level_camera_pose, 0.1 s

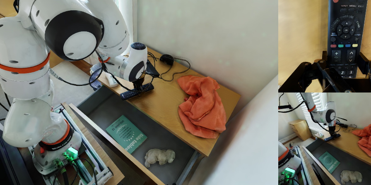R 0 787 585, 0 100 1, 43 0 -90, 52. Camera 807, 1 80 59, 100 -1 0
R500697396500600501543500410052

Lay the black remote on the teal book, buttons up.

R498686386501600498529498404011
